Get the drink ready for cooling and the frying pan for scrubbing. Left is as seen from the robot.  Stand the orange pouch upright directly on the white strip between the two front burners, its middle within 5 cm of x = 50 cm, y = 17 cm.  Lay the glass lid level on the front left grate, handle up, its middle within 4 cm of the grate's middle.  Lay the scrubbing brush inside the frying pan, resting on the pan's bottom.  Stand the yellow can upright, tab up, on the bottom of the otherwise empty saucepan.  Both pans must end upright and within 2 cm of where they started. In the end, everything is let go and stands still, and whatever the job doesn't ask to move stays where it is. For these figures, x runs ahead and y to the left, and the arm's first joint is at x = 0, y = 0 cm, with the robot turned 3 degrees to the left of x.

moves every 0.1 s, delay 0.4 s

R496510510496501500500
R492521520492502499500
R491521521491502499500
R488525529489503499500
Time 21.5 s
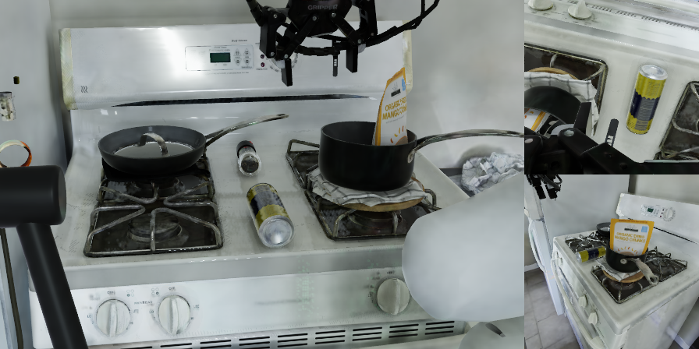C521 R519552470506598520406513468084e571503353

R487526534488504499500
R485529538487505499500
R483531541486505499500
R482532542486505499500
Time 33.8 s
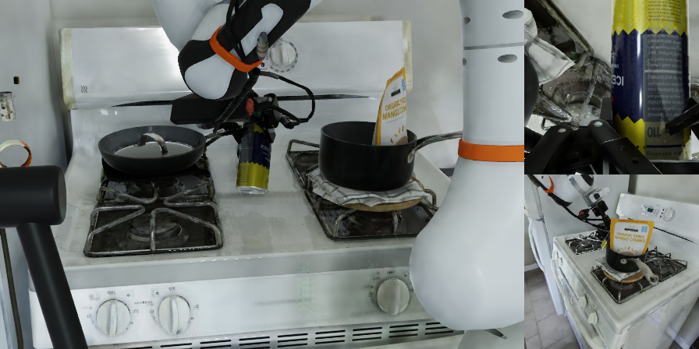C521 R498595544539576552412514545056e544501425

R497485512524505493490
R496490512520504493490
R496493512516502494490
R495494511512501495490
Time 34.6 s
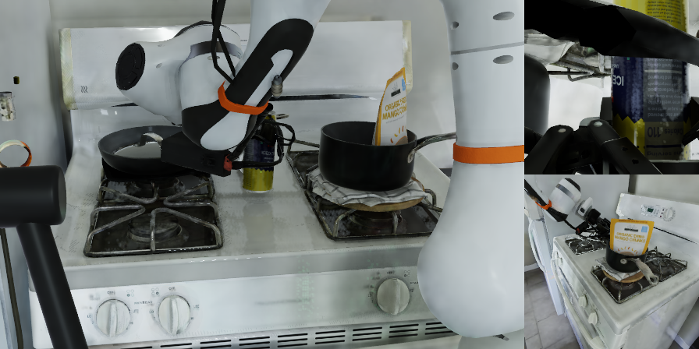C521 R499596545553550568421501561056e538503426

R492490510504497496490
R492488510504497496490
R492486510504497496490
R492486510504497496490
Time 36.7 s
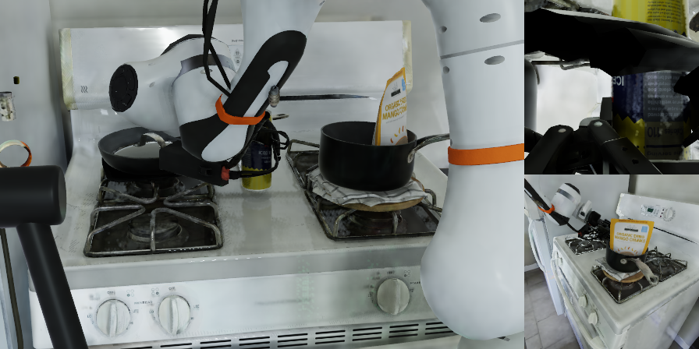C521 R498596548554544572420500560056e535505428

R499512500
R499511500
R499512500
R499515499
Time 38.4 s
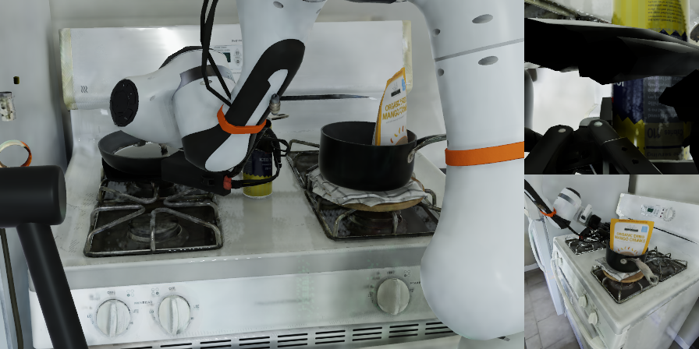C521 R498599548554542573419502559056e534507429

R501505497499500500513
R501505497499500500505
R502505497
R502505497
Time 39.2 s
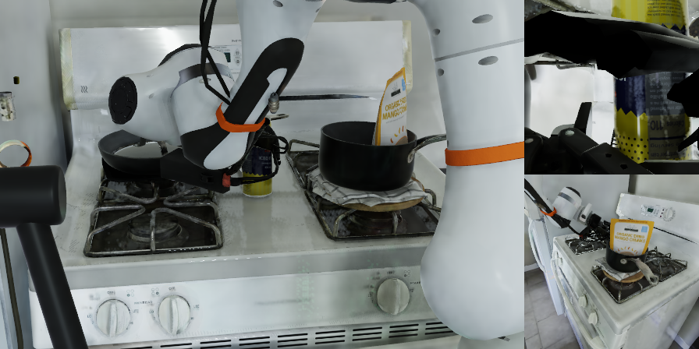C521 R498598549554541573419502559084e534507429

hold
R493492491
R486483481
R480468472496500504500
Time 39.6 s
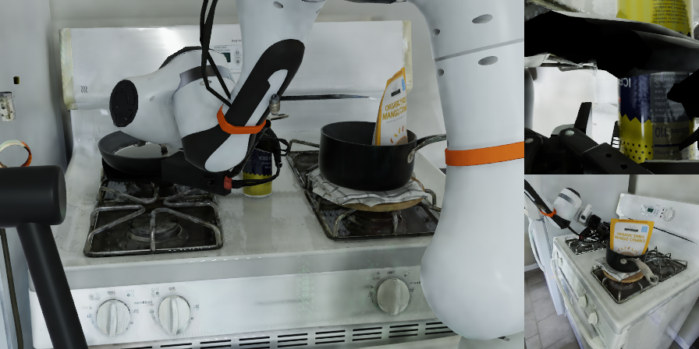C521 R498599548554541573419503559084e534506429

R477454464492499506500
R481448466488498507500
R486447470486497508500
R492457477487498507500
R494467483488497506500
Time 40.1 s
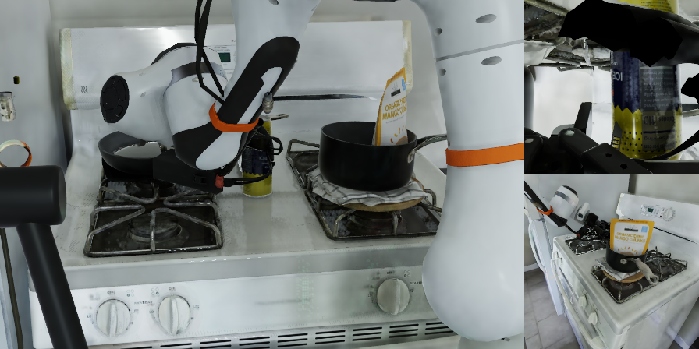C521 R491593542552546572418502558084e536504424

R496482490492498504500
R497492496494498503500
R498498499497499502500
R498500500497499502500
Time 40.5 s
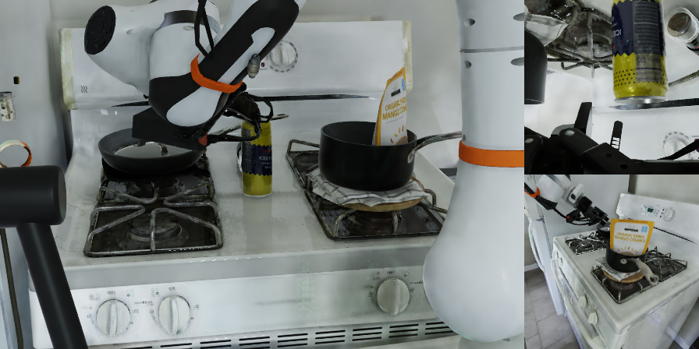C521 R488581536548556567418503557084e540500418

R498500501
R498500501
R498498501
R498497501
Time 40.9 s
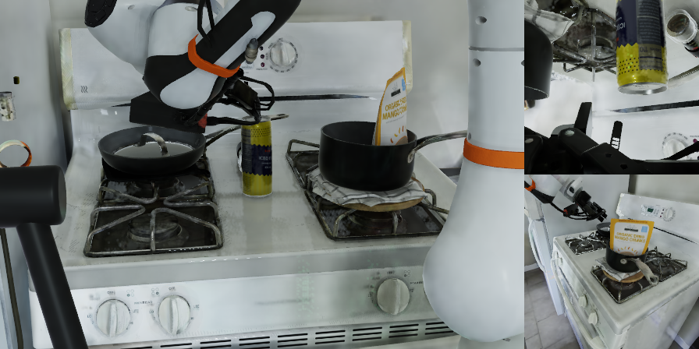C521 R488579535547559566417504556084e542499417

R499497500
R499498499
hold
hold
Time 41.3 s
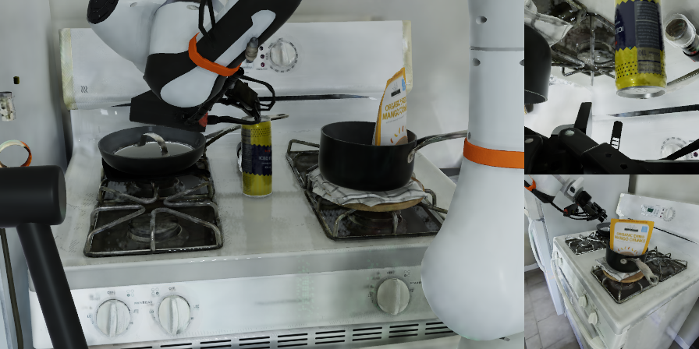C521 R488579535546561565417504555084e543499417

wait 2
R515495498496499502476
R529490497491498505476
R528489497492498505479
R537485496491498506488
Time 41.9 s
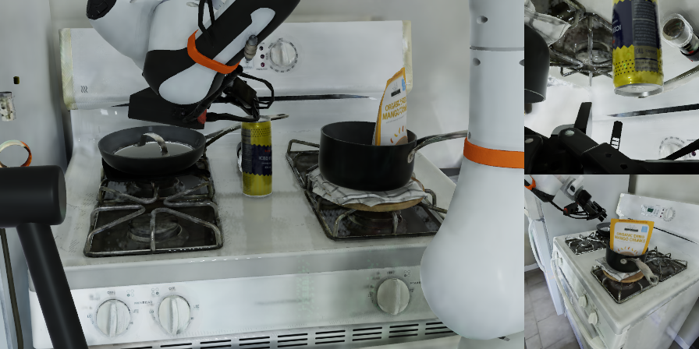C521 R487578535545561565417503555084e543498416

R541486492489498507500
R543488490487497507500
R547487491486497508500
R548486491486497508500
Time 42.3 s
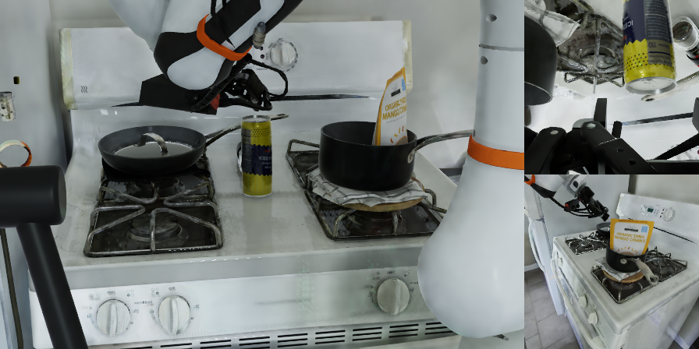C521 R495575535541570559416504554060e548496413

R546488490487497508500
R545488490486497508500
R545489490486497508500
R543489490486497508500
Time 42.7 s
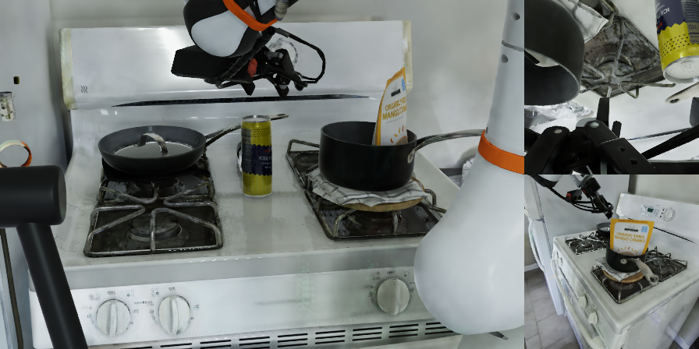C521 R506570534534580550415504552060e555494407

R545489490485497508500
R546488489484498507500
R544488490485498507500
R543486492484498507500
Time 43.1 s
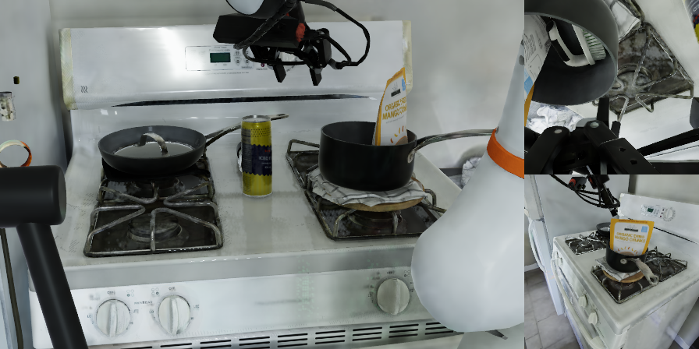C521 R519565533524589540413503548060e561493402

R543485493484498507500
R540486494484498506500
R537487495485498505500
R531490497487499504500
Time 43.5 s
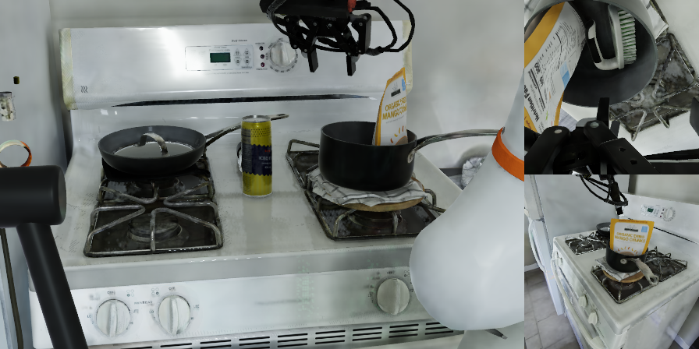C521 R532560530515595527411501545060e565492399

R525493499488499503500
R518497502490500502500
R515499503491500501500
R513500503492501501500
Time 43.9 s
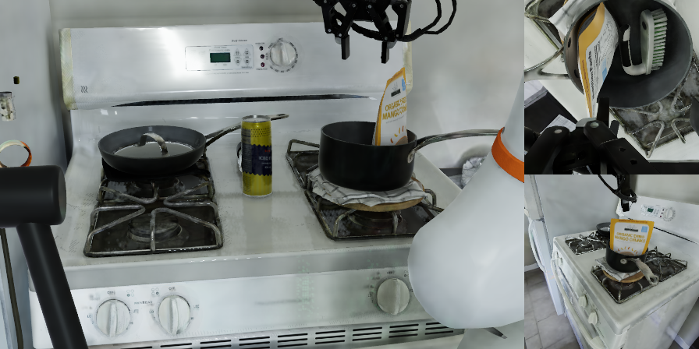C521 R544555527506599515410499543060e566493400

R513501503493501500500
R512501503493501500500
R510502503494501500500
R510501502494501500500
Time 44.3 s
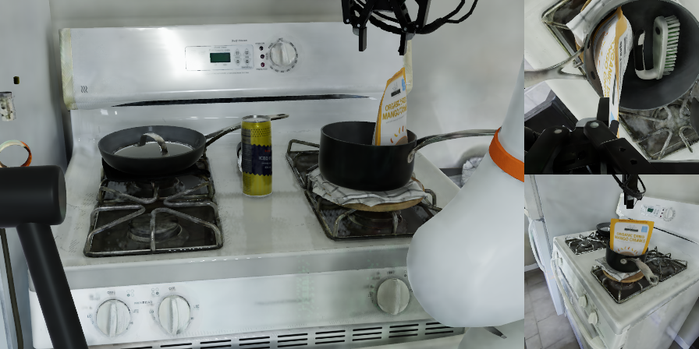C521 R549553526502600509409499541060e567493402

R510501502494501500500
R511501502494501500500
R509502502494501499500
R506503503495502499500
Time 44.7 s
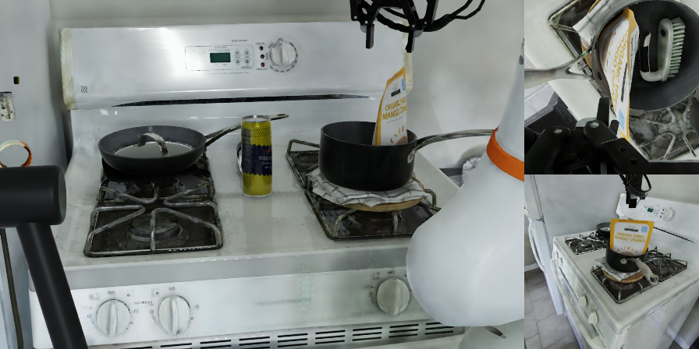C521 R552552526500600506409498541060e566493403

R504504503496502498500
R503505503496502498500
R503505502496502498500
R503505502496502498500
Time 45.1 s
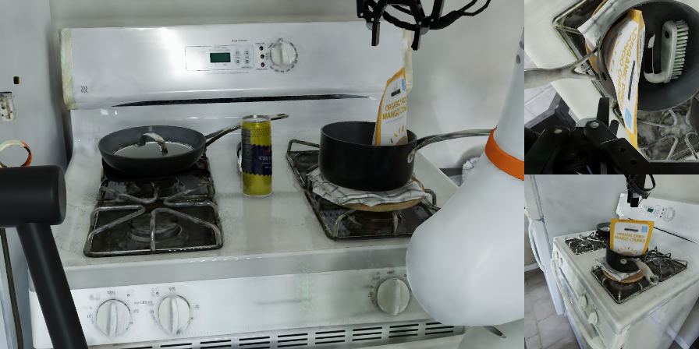C521 R554551526499600504408498540060e566493404

R502504502497502498500
R501503502
hold
hold
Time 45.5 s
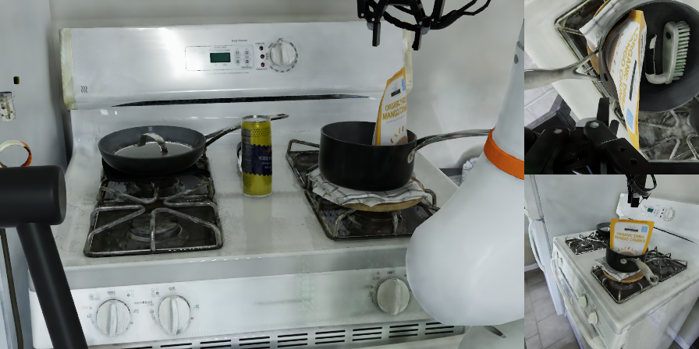C521 R554551526500600502409499540060e566493406

R499498499
R499498498
R500499498
hold
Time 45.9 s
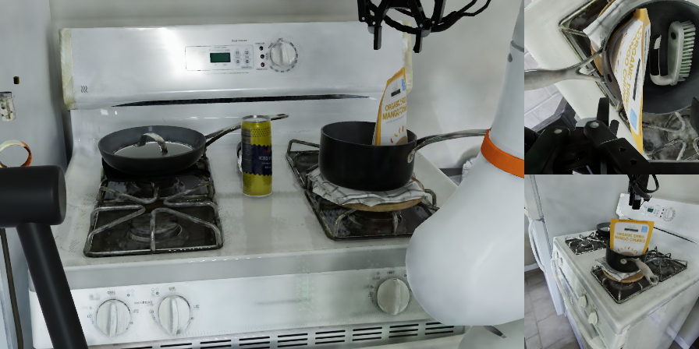C521 R554553527501600500409501541060e565494408

hold
R501500498
hold
hold
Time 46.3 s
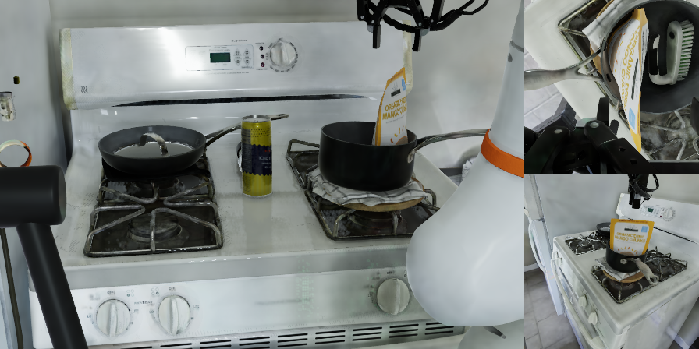C521 R554552527501600500409501542060e565494408

hold
R501500498
hold
hold
R501501498
R501501499
R500502499
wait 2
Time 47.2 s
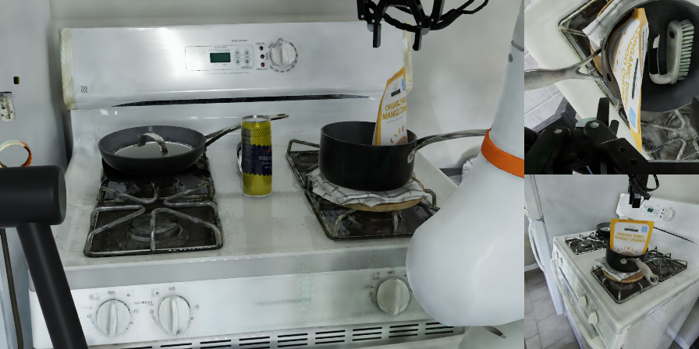C521 R554552527501600500409501542060e565494408

hold
hold
hold
R501511501501499501490
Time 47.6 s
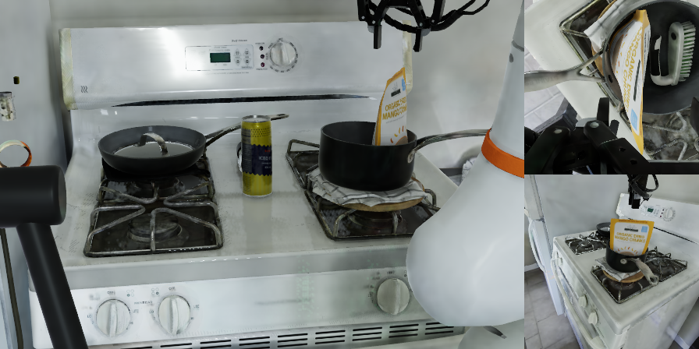C521 R554552526501600500409501542060e565493408

R501522501501498501490
R502536501501497501492
R502545501501497500500
R503535501501497500500
R503530501501497500500
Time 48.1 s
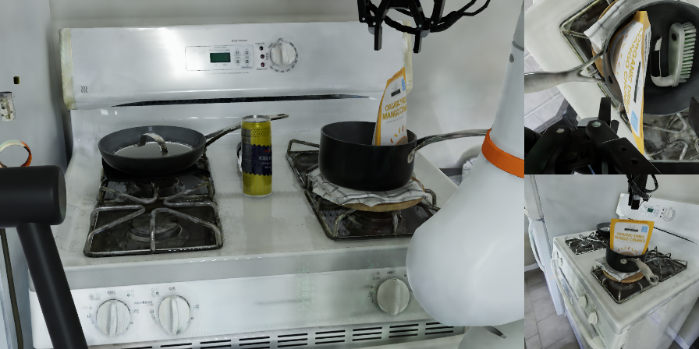C521 R554554526501600500409501542049e565493407

R503524502501497501500
R503519502501497501500
R503516502
R504511503
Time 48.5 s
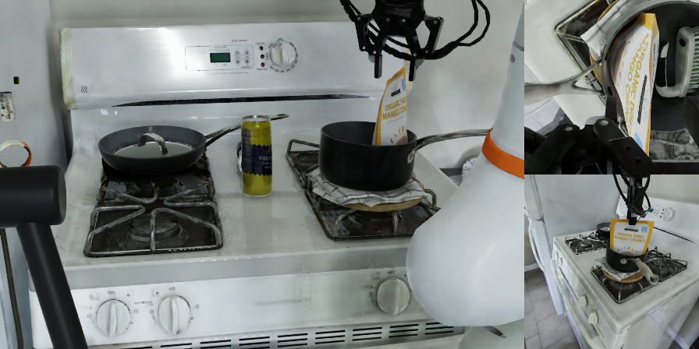C521 R554566526502600499409502541050e565493407

R504508504
R504504504501498501460
R504502504501498501460
R504500504501498501460
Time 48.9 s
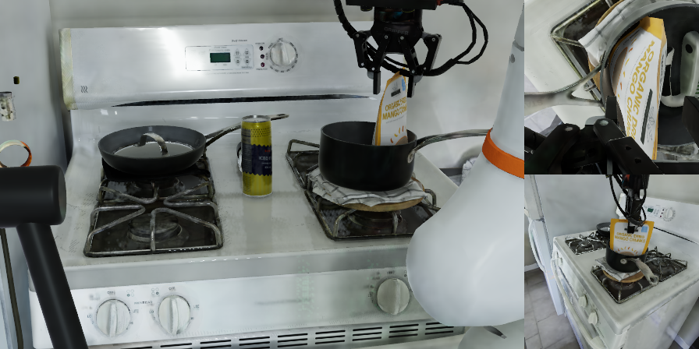C521 R554571526502600499409502541050e565493407

R504500505502498501462
R504500505502498501471
R504500504501498501480
R504500503501498501486
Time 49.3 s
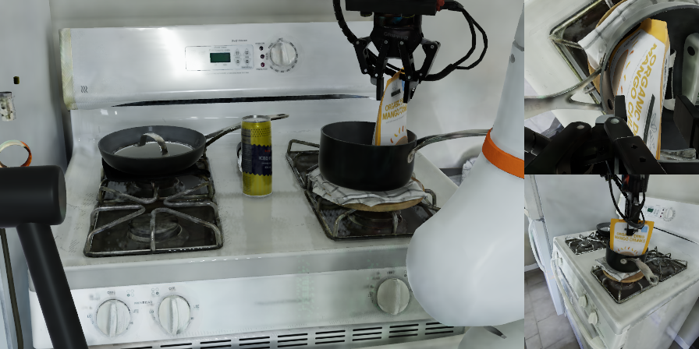C521 R554572525502600499409502540029e565493407

R503500502501499501488
R502500502500500501489
R501500501500500501490
R500500501500500501490
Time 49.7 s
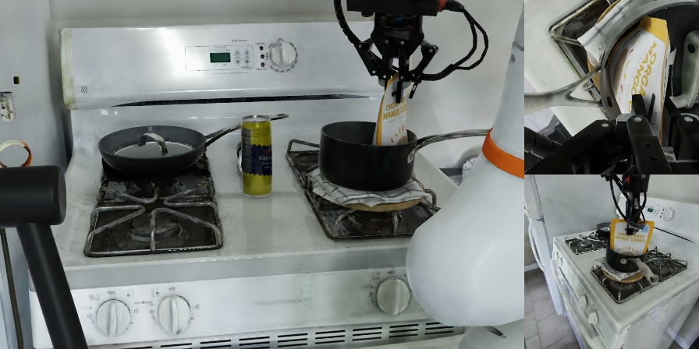C521 R554572526501600500408501539011e566493407

hold
R498500501
R498500500
R498500500
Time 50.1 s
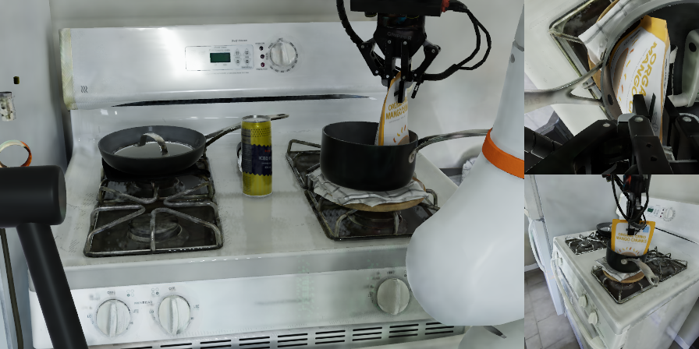C521 R555572526501600500408501539010e566493407

R497484500
R497468500
R497446500
R498428499
R489420496499497499490
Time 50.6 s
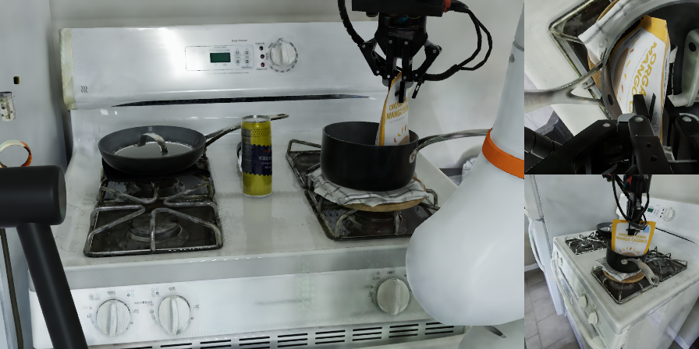C521 R555572527501600500408500539010e566493407

R480420493498494499490
R467441490498490499490
R458461488498487499490
R453477487497485498490
